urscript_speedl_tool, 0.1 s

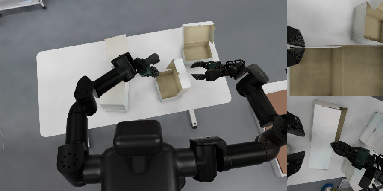R 252 1113 485, -63 72 29, -20 -51 84, 35. L 68 1268 539, 57 81 15, 25 0 -97, 2. Camera 1320, -1 95 30, 100 1 0

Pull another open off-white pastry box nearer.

speedl(in_tool([0.000, 0.000, 0.000, 0.00, 0.00, 0.00]), a=5) # right
rq_move(165) # right
speedl(in_tool([0.000, 0.000, 0.000, 0.00, 0.00, 0.00]), a=5) # left
rq_move(255) # left
